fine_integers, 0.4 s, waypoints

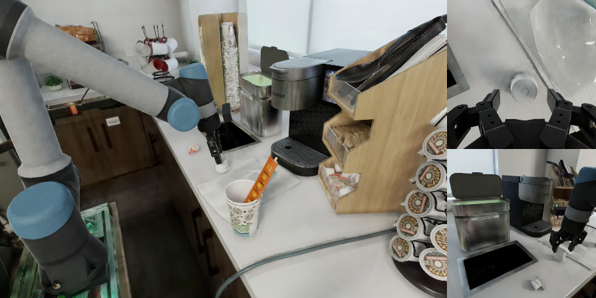R 472 130 59, 15 -7 -99, -42 -91 0, 64. Camera 211 -548 497, 33 80 -50, 90 -43 -9
47227,13016,5874,30250,-6692,2545,6351

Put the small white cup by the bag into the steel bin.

47659,12697,3367,30232,-6666,2466,5979
